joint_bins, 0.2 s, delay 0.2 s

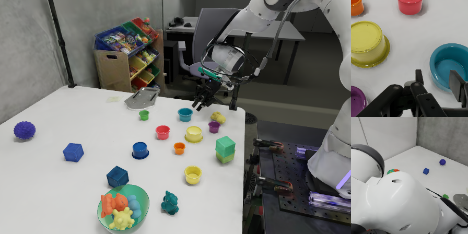R joints -54 54 2 -95 55 125 39, 485 -393 84, 50 50 -71, 71 -70 0, 38. Camera 349 561 659, 21 -81 -55, -97 -25 0

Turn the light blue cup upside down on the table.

127 128 129 128 127 128 128 109
